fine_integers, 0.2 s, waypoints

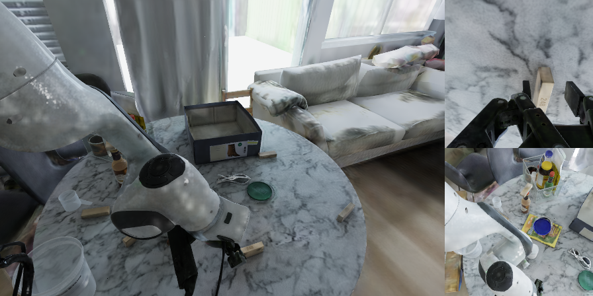R 515 -365 38, 34 -23 -91, 56 83 0, 44. Camera 237 -516 577, 66 47 -58, 58 -81 0
51530,-36467,3761,7941,26122,-1653,4405

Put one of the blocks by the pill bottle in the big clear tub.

52134,-36851,2469,7863,26106,-1654,4440
